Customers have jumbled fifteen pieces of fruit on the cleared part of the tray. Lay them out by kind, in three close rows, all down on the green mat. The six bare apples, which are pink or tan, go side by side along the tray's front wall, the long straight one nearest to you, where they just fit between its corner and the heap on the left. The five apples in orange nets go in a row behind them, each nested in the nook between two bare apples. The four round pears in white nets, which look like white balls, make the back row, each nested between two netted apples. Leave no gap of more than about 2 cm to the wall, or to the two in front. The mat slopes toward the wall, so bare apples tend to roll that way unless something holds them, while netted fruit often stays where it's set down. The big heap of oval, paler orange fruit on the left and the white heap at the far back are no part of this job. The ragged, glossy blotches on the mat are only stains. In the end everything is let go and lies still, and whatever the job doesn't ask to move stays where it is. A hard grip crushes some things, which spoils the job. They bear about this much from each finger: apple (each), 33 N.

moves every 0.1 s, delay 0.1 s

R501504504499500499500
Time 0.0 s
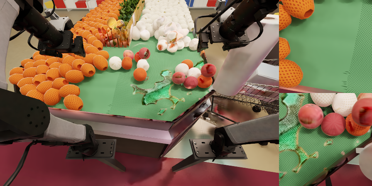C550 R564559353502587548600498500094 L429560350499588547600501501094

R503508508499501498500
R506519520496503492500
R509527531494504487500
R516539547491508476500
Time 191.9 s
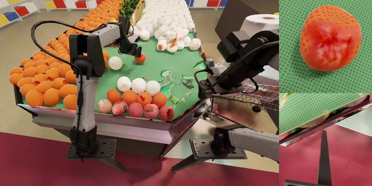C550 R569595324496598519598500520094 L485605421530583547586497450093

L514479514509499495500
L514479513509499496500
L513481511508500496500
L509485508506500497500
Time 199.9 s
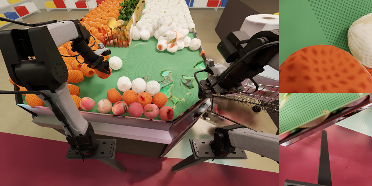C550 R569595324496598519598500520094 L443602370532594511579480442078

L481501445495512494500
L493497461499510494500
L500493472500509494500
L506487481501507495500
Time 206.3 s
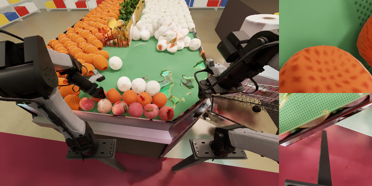C550 R569595324496598519598500520094 L435628352537592510578474443090

L487450500503500500500
L492432518506499504500
L501422529507499506500
L515427547507497509500
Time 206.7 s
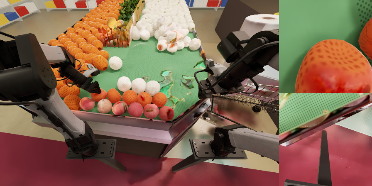C550 R569595324496598519598500520094 L430616356535593514580478445090

L528437556506495511500
L536457562504492512500
L536471567503488513500
L532481570503487513500
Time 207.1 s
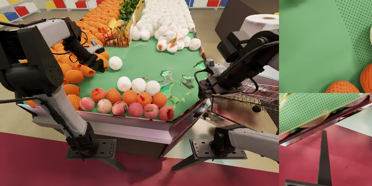C550 R569595324496598519598500520094 L438597378524594525582494444090

L530483572505486514500
L524490563505488512500
L521496552503490510500
L512503532501492507500
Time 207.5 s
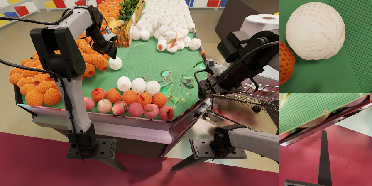C550 R569595324496598519598500520094 L449594402511594531587507451090

L506506519500494506500
L503503505499496504500
L503496503501498503500
L505493503502499502500
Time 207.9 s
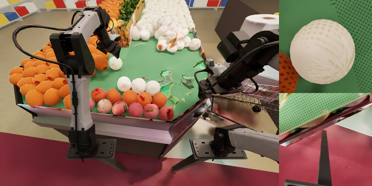C550 R569595324496598519598500520094 L450598408504595529589510456090

L505492503503500502500
L506492503503501501500
L506493503503501501500
L506493503
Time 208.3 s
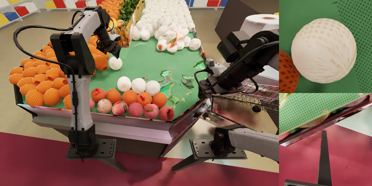C550 R569595324496598519598500520094 L450597408503596529589510456090

L503493503
L501494503
L499496502
hold
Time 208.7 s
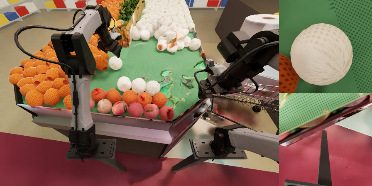C550 R569595324496598519598500520094 L452596409503595531589512456090

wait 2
L499508502
L499517504
L499530507
L498536510
L498533514504500500500
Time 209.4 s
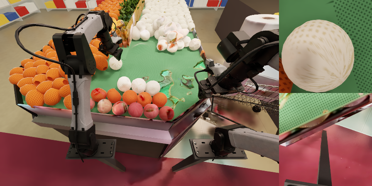C550 R569595324496598519598500520094 L452603408503596528589511455090

L498530517505500500500
L498524517506500500500
L498523516505500499500
L497522511
